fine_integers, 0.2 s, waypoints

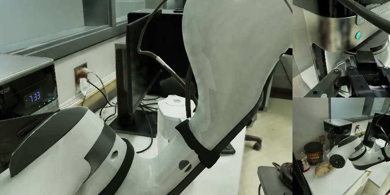R 735 88 192, 50 -80 -33, -84 -54 2, 31. Camera 427 524 522, 15 -92 -38, -99 -16 0
73543,8766,19185,19209,-10307,13454,3070

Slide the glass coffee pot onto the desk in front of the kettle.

68510,9260,19680,19256,-10530,13461,6
